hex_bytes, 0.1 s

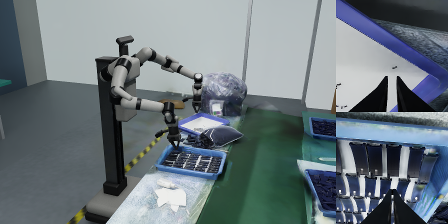R 48 772 1520, 15 99 -5, 22 2 97, 2. L 216 760 2093, 0 100 0, 17 -1 99, 11. Camera 836, 0 34 94, 100 0 0

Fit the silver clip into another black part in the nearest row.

8027FE834800800800FB6800800800800800800DE4
